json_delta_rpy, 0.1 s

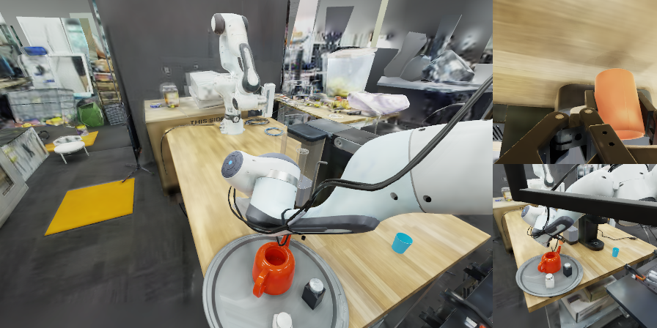R 636 307 48, 19 -64 -74, 96 26 2, 37. Camera 204 675 531, 77 -40 -50, -45 -89 1

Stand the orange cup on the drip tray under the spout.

{"arm": {"position": {"x": -0.1, "y": -0.1, "z": -0.4}, "grip": 0.00}}
